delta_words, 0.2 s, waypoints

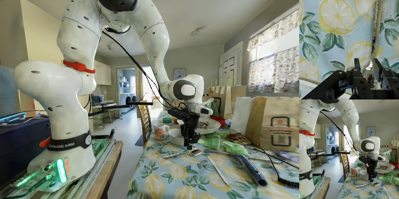R 180 276 456, -13 99 -5, -20 2 98, 27. Camera 347, 0 9 100, 100 3 0

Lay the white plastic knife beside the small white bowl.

R right 32 down 1 near 13 tipaway 2 ccw 24 open 18
